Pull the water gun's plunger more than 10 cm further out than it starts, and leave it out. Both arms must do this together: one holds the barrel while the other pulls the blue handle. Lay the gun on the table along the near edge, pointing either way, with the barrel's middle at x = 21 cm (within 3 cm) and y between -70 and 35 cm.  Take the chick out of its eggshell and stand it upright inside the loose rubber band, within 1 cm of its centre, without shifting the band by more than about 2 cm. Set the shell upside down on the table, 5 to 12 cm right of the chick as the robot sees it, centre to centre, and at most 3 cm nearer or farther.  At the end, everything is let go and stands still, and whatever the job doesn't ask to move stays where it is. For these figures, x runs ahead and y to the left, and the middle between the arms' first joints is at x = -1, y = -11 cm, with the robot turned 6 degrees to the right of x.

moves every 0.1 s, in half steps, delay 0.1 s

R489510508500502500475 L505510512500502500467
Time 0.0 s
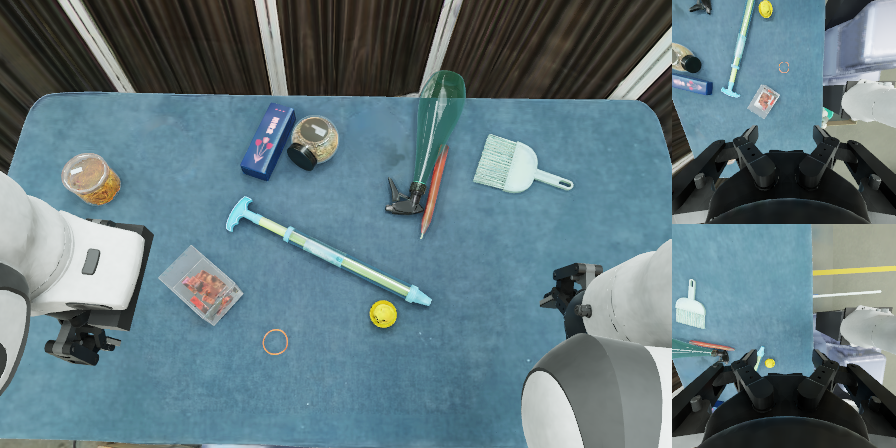C569 R565639266500600499489499401085e552554149 L438637277500600500490501400085e428555159

R480518517500504500475 L511520523500504500467
R460536534500508500476 L519538543500508500467
R443554547500510500490 L528558559497512501482
R433566553497510501500 L533570568495514502500
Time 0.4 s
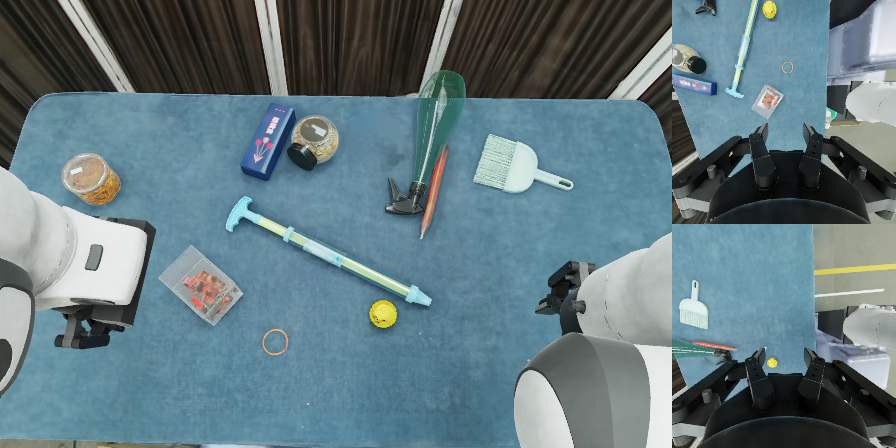C569 R563640268501600501487501401060e552553150 L439638280501600503489503401053e428554161

R429576556496512503500 L536578574493516501500
R429578556494512504500 L536578579493516501500
R430576559496512504500 L536576583493516501500
R445556546496510504500 L529558566493514501500
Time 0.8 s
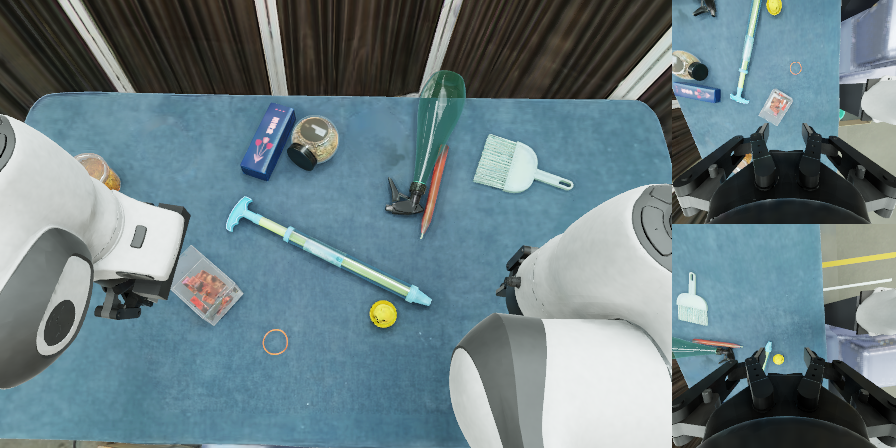C569 R555647274502600501483502401060e552550158 L443646288500600503484503401052e429549172

R443554550496510504500 L529558566493514501500
R439552554496512503500 L530558569494514499500
R432558560498512504500 L534562575496516500500
R439550550496510503500 L529554562496512500500
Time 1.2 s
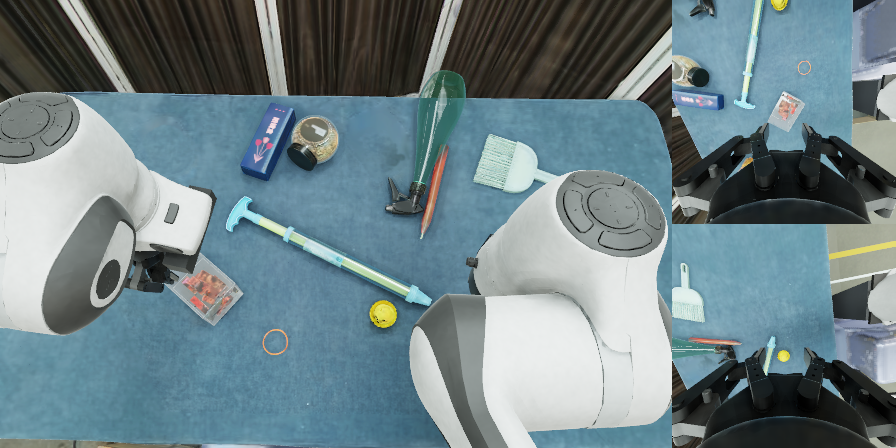C569 R547656281502600501478501403060e552547170 L447655299500600502479502402052e431546188

R437556549496510504500 L533560564494514499500
R437558553496512504500 L533562568496514500500
R432564560497514505500 L535568576496516498500
R442554549497510505500 L531558563496512498500
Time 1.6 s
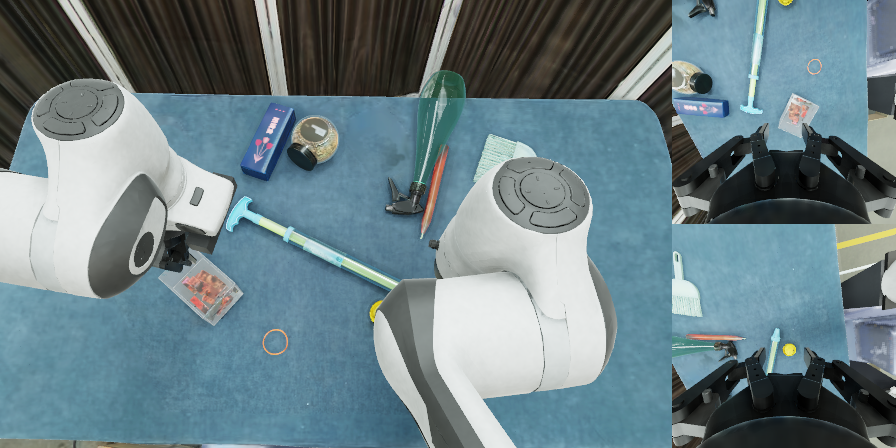C569 R540662287502600501473501404060e552546181 L450662307500600502473502404052e433546201

R441558551496510503500 L532562565496514500500
R439560554496510503500 L533564568496514500500
R434564559497512501500 L535568576496516500500
R446554549497508501500 L530558565496512500500
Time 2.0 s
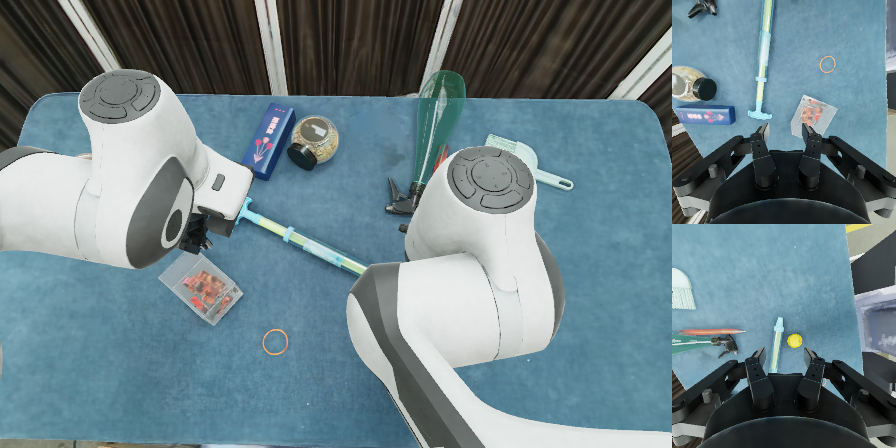C569 R533668293500600501468501405060e551546191 L454668314500600502469501405052e435547212

R447560552498508499500 L529564566496514500500
R445564555498508499500 L530570569496514500500
R441568560499510497500 L533576573498516499500
R451558549498508499500 L526564560498514499500
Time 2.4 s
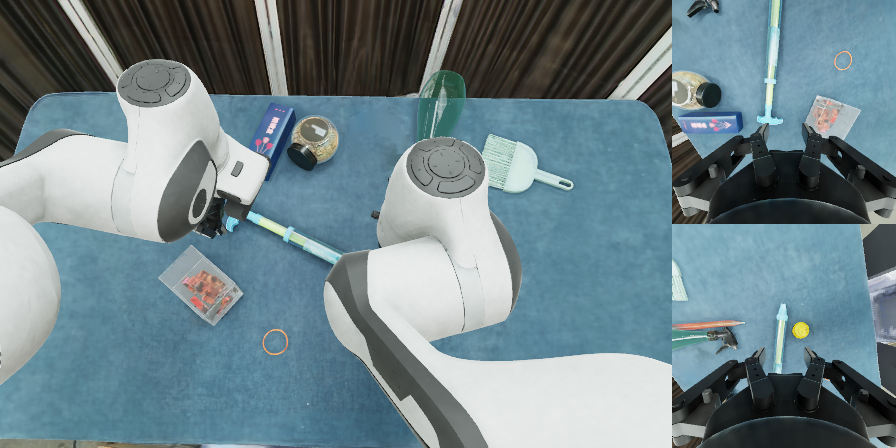C569 R524675300499600501463500407060e551549203 L458677324500600501464501407052e438552225

R455562544498508499500 L523566552497512501500
R462560539498506499500 L519560543497512501500
R469558536499506497500 L517556538497512501500
R470554532499506497500 L514550534499512502500
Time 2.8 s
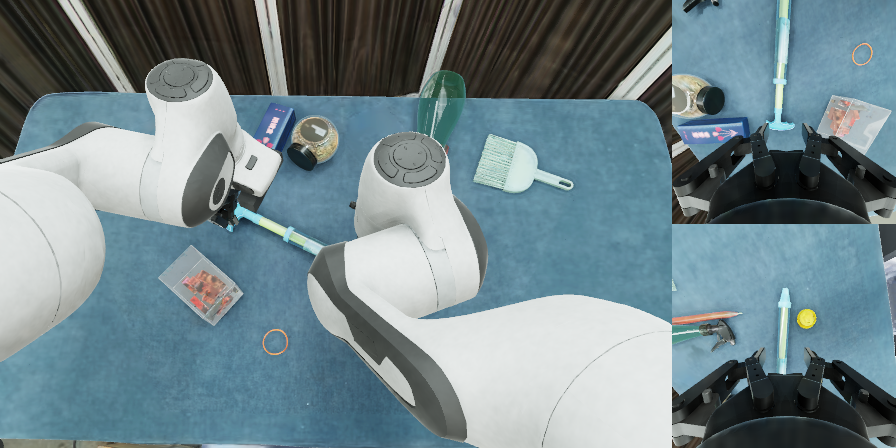C569 R518682305499600500459500409060e550552214 L461685330501600500460500408052e439556234

R474548529 L512544529499510502500
R478540525 L510538525499508502500
R485536521501504498500 L508532520499508502500
R491532518 L505528516499508502500
